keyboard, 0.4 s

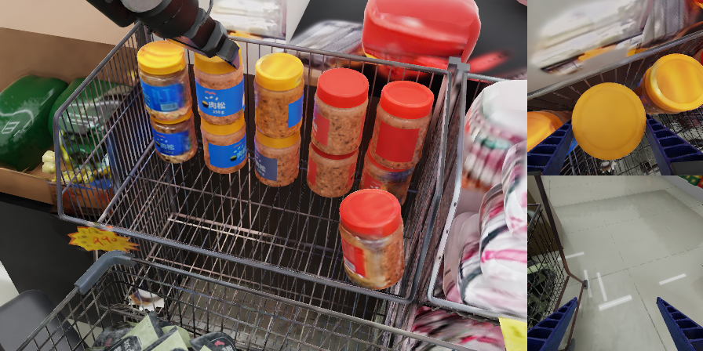R -308 567 -89, 67 56 -49, -58 -2 -81, 103. L -80 531 833, 37 77 52, 82 -1 -57, 84. Camera 792, 0 71 71, 100 0 0

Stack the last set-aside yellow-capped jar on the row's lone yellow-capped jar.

L> f8 i1 x12
